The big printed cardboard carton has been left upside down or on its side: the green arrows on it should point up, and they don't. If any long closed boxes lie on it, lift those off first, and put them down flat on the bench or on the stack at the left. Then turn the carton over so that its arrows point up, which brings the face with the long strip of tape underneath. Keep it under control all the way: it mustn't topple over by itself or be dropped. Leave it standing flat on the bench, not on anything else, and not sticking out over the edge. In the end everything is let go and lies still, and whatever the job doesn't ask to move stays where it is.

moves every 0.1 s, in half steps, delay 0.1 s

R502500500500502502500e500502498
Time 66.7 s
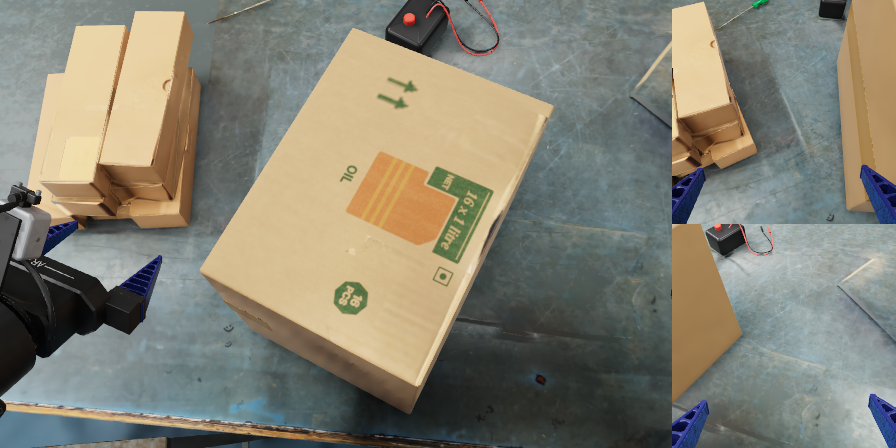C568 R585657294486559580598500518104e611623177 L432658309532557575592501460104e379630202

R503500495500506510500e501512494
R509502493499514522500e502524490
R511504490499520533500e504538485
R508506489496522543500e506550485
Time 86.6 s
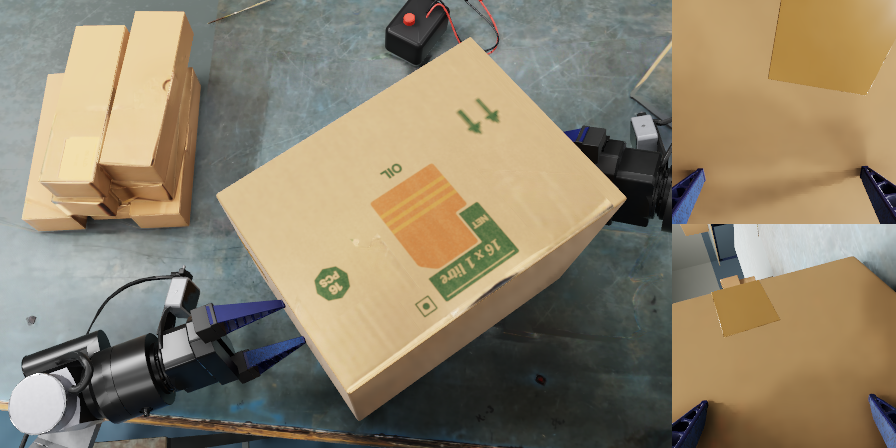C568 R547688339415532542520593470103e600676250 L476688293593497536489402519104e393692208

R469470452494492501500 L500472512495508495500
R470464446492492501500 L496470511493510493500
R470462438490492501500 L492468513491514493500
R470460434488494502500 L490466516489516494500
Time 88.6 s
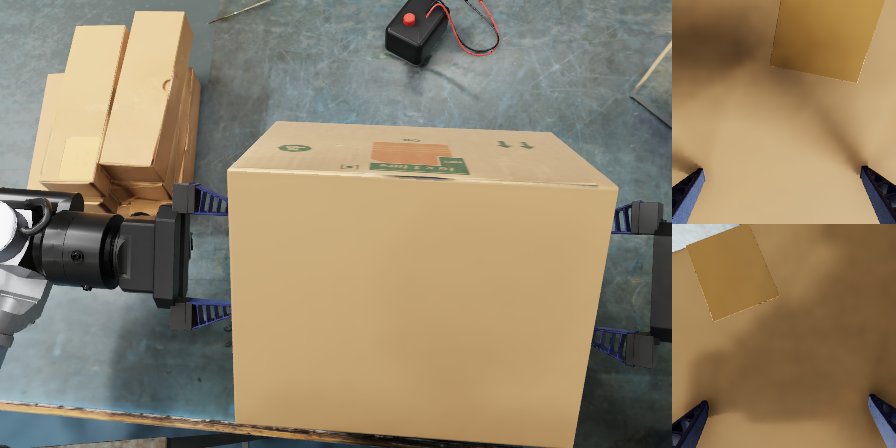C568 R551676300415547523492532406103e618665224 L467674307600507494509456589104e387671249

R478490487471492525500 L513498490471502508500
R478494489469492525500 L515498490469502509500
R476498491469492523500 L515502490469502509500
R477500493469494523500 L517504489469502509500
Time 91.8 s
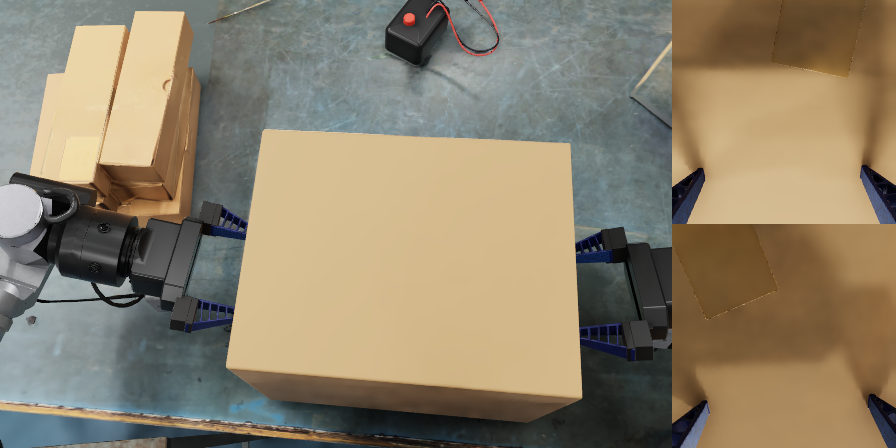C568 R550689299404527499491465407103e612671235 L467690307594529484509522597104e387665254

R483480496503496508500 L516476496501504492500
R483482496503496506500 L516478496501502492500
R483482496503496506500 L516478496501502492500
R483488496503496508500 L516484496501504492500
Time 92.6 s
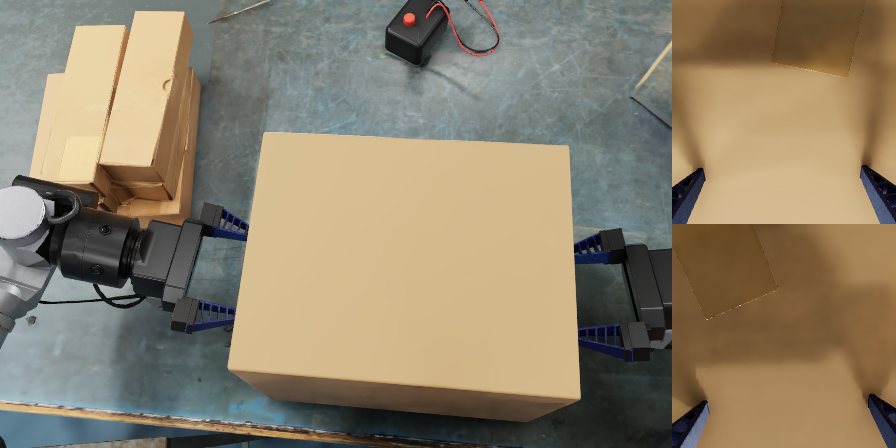C568 R550691299404527499491466407103e612672235 L466691307595528484509522597104e387666254

R491502497501496506500 L508500497501504494500
R495500497501496504500 L504498497
R499500496 L500498498
R507500495 L492498499
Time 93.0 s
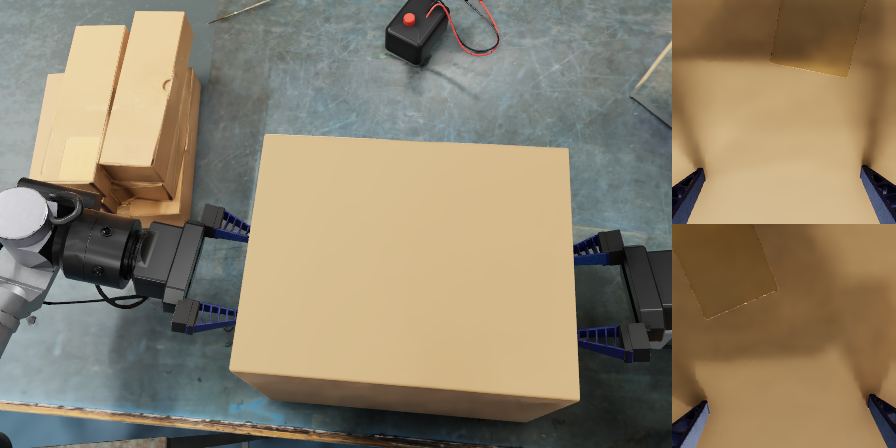C568 R551692299403525498493466406103e611673236 L466692307595527484511521597104e388667255

R515498494e505486503 L482498501
R536494495e509478505 L464492503
R554492494 L450488505
R553472474 L445466486
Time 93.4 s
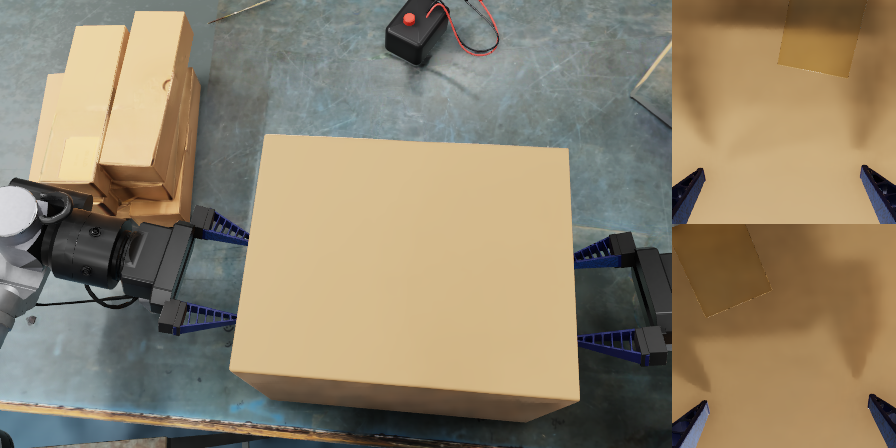C568 R556691297403524497495466406103e612670236 L461692306595526482513521597104e387666254

R548452454 L448448463
R536450444 L460448451
R524456446 L474454449
R511476468 L488474472
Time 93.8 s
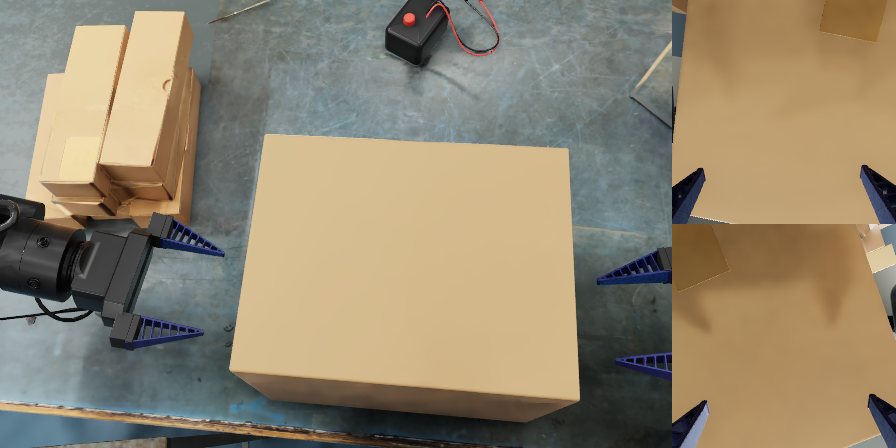C568 R564682288403524497494466406103e617664229 L452682299595525483512521597104e382659248

R502494490e506482489 L497494490
Re504488497
hold
hold
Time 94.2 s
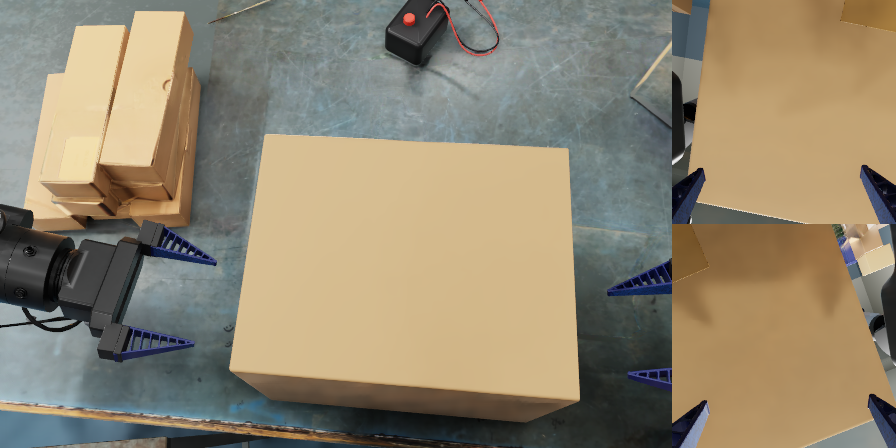C568 R565681286403524497494466406103e619661225 L451681297595526483512521597104e380656245

hold
hold
hold
hold
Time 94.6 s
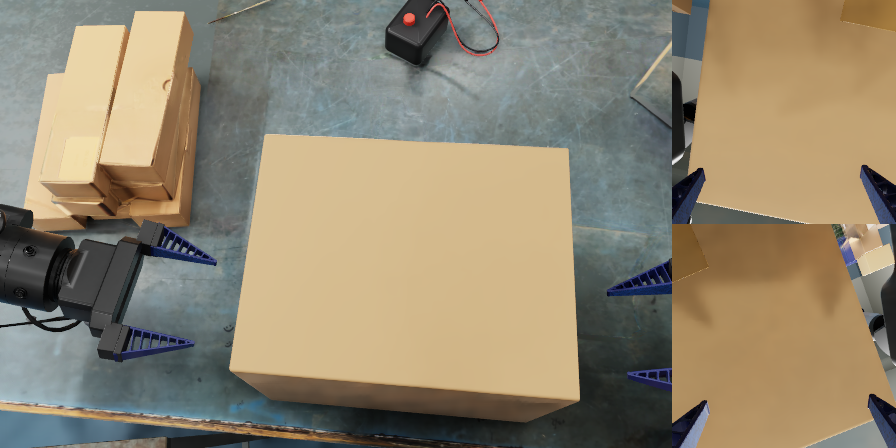C568 R565681286403524497494466406103e619661225 L451680297595526483512521597104e380656245

hold
hold
hold
hold
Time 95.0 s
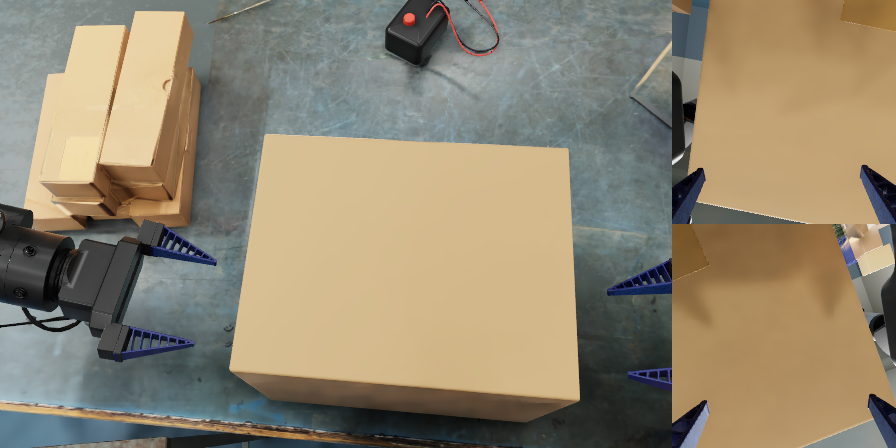C568 R565680286403524497494466406103e619661225 L451680297595526483512521597104e380656245

hold
hold
hold
hold
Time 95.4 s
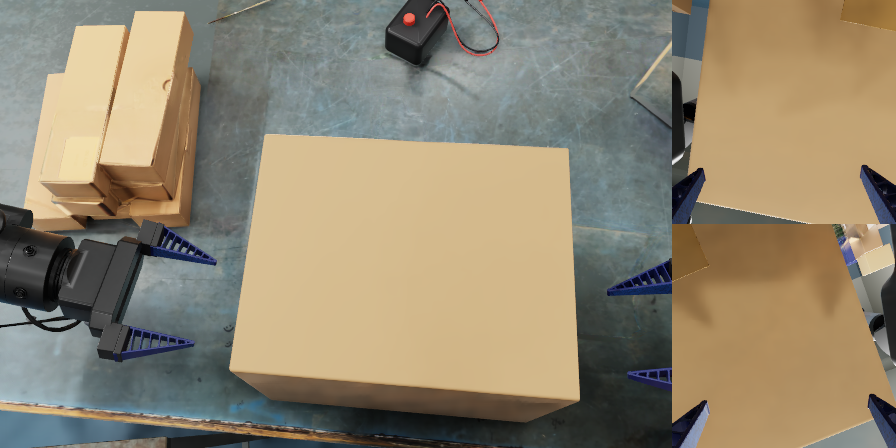C568 R565680286403524497494466406103e619661225 L451680297595526483512521597104e380656245

done
